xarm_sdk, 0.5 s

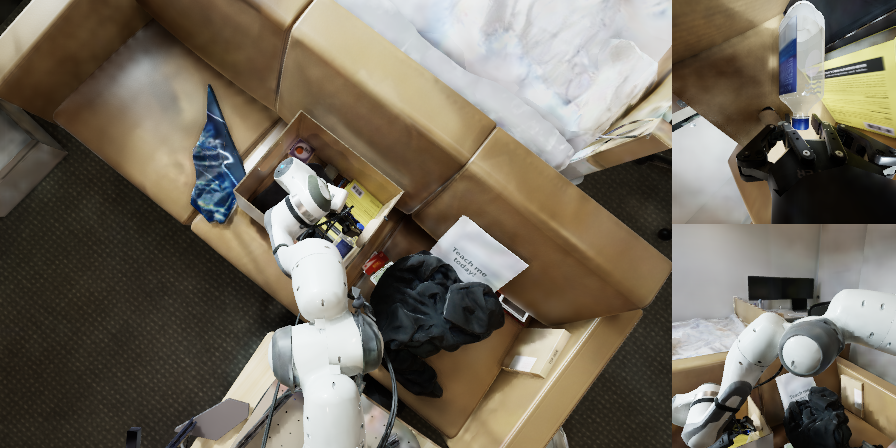R 521 279 181, -1 -72 -70, 51 60 -62, 39. Camera 411 292 1505, 6 4 -100, 55 -83 0
arm.set_servo_cartesian([520.7, 279.2, 180.9, -138.2, 20.9, 157.5])
arm.set_gripper_position(390)

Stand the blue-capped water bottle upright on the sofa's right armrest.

arm.set_servo_cartesian([518.8, 275.8, 174.2, -139.3, 20.4, 157.5])
arm.set_gripper_position(0)
